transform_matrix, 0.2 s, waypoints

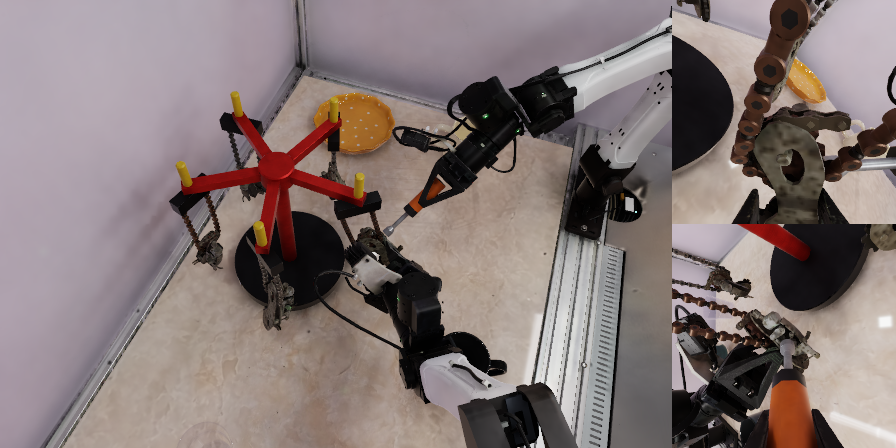R 307 -122 186, 44 66 -61, 4 -69 -72, 24. L 346 -24 118, 60 -75 -27, -49 -61 63, 35. Camera 242 413 885, 23 -50 -83, -91 -41 0
right matrix: 0.898 0.037 0.439 0.307 -0.296 -0.688 0.663 -0.122 0.327 -0.725 -0.607 0.186; gripper: 0.024
left matrix: 0.636 -0.487 0.599 0.346 0.246 -0.608 -0.755 -0.024 0.732 0.627 -0.267 0.118; gripper: 0.035

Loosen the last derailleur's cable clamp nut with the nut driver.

right matrix: 0.903 0.037 0.429 0.304 -0.287 -0.691 0.664 -0.127 0.321 -0.722 -0.613 0.184; gripper: 0.000
left gripper: 0.000
